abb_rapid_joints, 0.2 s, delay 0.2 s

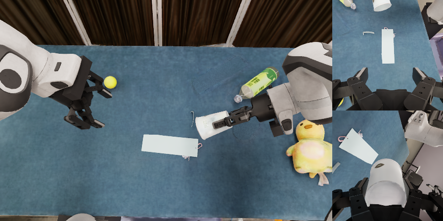R joints -12 4 -2 -139 48 96 53, 377 -162 199, -25 83 -49, -51 32 80, 60. L joints -10 -32 13 -152 -26 114 59, 349 165 290, -5 -51 -86, -100 3 4, 79. Camera 137 -21 859, 37 3 -93, 10 -99 0
T_ROB_R: MoveAbsJ [-12.4,3.5,-2.3,-139.1,48.4,96.4,52.9], vmax, fine, tool0;
T_ROB_R: g_MoveTo 59.6;
T_ROB_L: MoveAbsJ [-10.1,-32.4,13.5,-152.0,-25.6,114.0,59.0], vmax, fine, tool0;
T_ROB_L: g_MoveTo 78.8;

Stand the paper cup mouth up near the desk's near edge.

T_ROB_R: MoveAbsJ [-15.4,11.7,-3.0,-138.4,62.6,79.1,52.8], vmax, fine, tool0;
T_ROB_R: g_MoveTo 60.0;
T_ROB_L: MoveAbsJ [-20.7,-19.9,24.6,-149.9,-52.2,110.3,78.8], vmax, fine, tool0;
T_ROB_L: g_MoveTo 79.0;
